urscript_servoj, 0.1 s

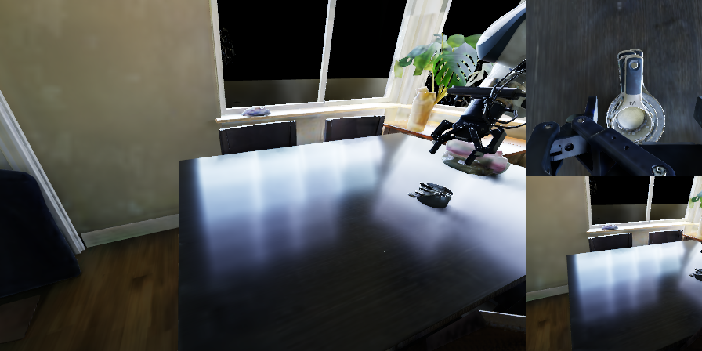R joints -42 33 5 -102 26 115 47, 527 -269 153, 6 51 -86, 99 -16 -3, 88. Camera 284 461 382, 79 -42 -45, -47 -88 0
servoj([-0.7251, 0.5721, 0.0931, -1.7727, 0.4600, 2.0138, 0.8193])
rq_move(0)

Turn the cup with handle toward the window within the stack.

halt
